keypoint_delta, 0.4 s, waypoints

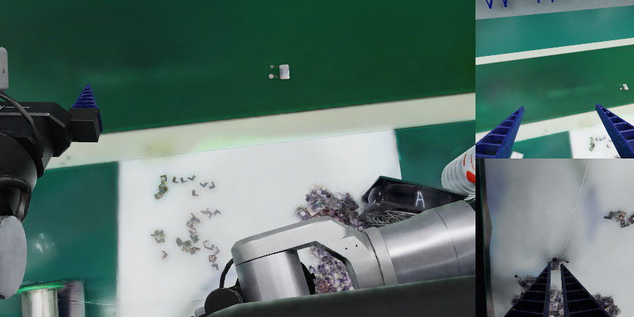R 53 888 36, 0 100 0, -39 -1 92, 16. L -230 657 259, 4 60 80, 100 -3 -3, 103. Camera 906, 0 97 26, 100 0 0

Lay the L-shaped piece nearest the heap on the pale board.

R500475499497500505500500497
